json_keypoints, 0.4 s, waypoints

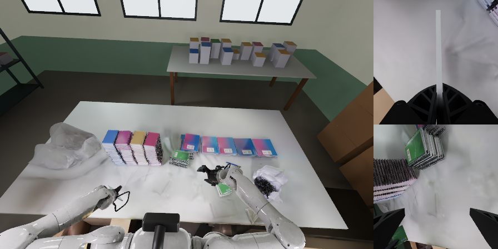R 410 -188 226, 36 61 -71, -36 -61 -71, 89. L 292 372 137, 35 13 -93, 77 -61 21, 6. Camera -57 -70 1206, 69 0 -72, 3 -100 3
{"right": {"points": [366.8, -260.5, 311.0, 429.4, -154.5, 264.2, 390.2, -220.6, 187.7]}, "left": {"points": [249.6, 356.6, 247.8, 301.9, 364.0, 139.2, 282.0, 379.8, 133.8]}}

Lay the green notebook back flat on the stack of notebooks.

{"right": {"points": [365.1, -253.7, 311.9, 427.9, -147.3, 265.5, 388.2, -214.3, 188.1]}, "left": {"points": [281.9, 281.7, 260.1, 338.4, 252.0, 158.0, 329.1, 267.9, 150.2]}}
